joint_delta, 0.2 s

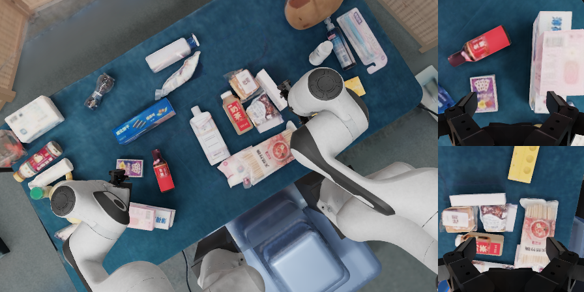R joints 8 -38 -2 -156 -1 118 50, 335 -208 277, 0 0 -100, -100 -6 0, 85. L joints 4 -9 14 -145 -5 127 104, 394 353 178, -12 -14 -98, -78 63 0, 85. Camera 316 59 1367, 4 -3 -100, -54 -84 0

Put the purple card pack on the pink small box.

R500500500500500500500499 L487539484517499550466500
